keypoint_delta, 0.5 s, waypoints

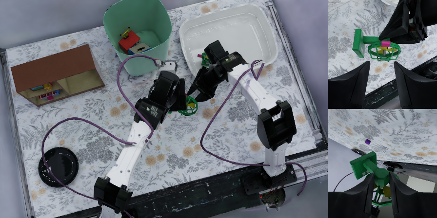R 96 1252 339, -54 81 -20, 75 36 -56, 28. L 45 1162 306, 34 81 49, 93 -35 -8, 45. Camera 1387, 0 97 23, 100 0 0

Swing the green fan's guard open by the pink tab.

R500500500521510484479490516 L507505510500493510509490514
